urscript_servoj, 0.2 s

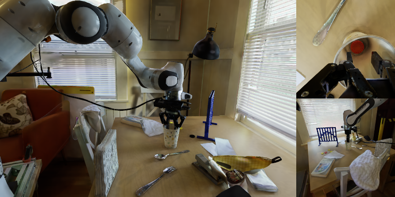R joints 9 45 6 -85 -7 129 -21, 696 166 85, 0 0 -100, -62 78 0, 38. Camera 266 -515 440, 39 89 -23, 92 -40 2
servoj([0.1500, 0.7880, 0.1033, -1.4827, -0.1141, 2.2581, -0.3647])
rq_move(145)

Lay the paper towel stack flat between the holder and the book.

servoj([0.1502, 0.7831, 0.1037, -1.4833, -0.1128, 2.2533, -0.3631])
rq_move(146)
